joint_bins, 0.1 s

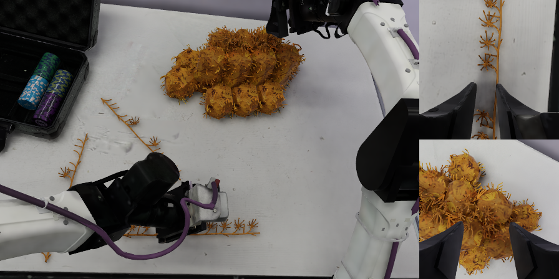R joints 0 125 119 -37 -18 -16, 576 -251 190, 69 33 -64, 43 -90 -1, 55. L joints -56 100 45 14 24 20, 183 -70 46, 5 -81 -59, -100 -6 -1, 26. Camera 3 1 717, 47 -14 -87, -5 -99 13

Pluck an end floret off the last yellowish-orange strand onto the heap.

128 128 128 128 128 128 153 128 128 128 127 128 128 76
